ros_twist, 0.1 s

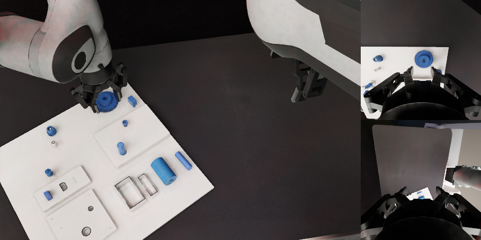R 339 -252 316, 2 -1 -100, -100 -3 -2, 85. L 540 72 47, -5 -2 -100, 41 -91 0, 52. Camera 1 -6 797, 51 -10 -85, -20 -98 0

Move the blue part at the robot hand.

right_twist: {linear: {x: 0.000, y: 0.000, z: 0.000}, angular: {x: 0.00, y: 0.00, z: 0.00}}
right_gripper: {position: 0.085}
left_twist: {linear: {x: 0.007, y: 0.002, z: 0.001}, angular: {x: -0.01, y: -0.02, z: 0.00}}
left_gripper: {position: 0.051}
